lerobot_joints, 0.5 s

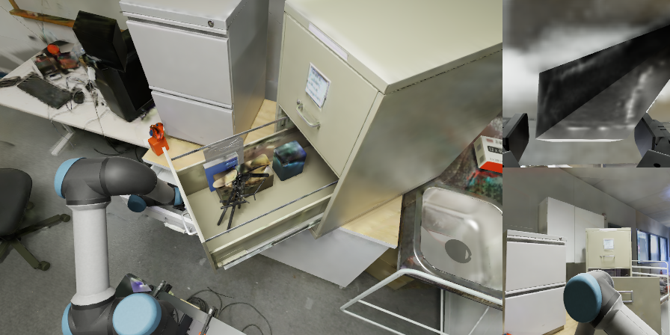R joints -153 -37 106 -143 -148 -72, 514 181 -95, 26 -82 -50, 95 31 0, 71. Camera 24 -355 1105, 53 25 -81, 42 -91 -1
{"j1.pos": -152.6, "j2.pos": -36.8, "j3.pos": 106.1, "j4.pos": -143.3, "j5.pos": -148.5, "j6.pos": -71.7, "grip.pos": 84}

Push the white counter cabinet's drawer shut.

{"j1.pos": -150.3, "j2.pos": -42.7, "j3.pos": 106.0, "j4.pos": -134.1, "j5.pos": -147.7, "j6.pos": -67.7, "grip.pos": 84}
